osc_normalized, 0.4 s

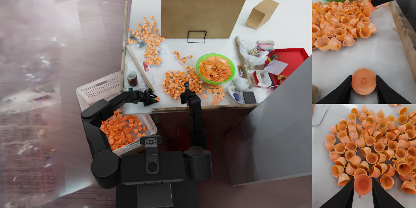R 501 -226 345, 74 19 -65, 25 -97 0, 27. L 505 -38 286, 10 -90 -43, -99 -11 0, 36. Camera -123 -20 1371, 48 -1 -88, -5 -100 -2

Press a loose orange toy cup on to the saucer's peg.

[0.010, 0.127, 0.030, -0.017, 0.023, 0.439, 1.00, 0.000, 0.000, 0.000, 0.000, 0.000, 0.000, 1.00]
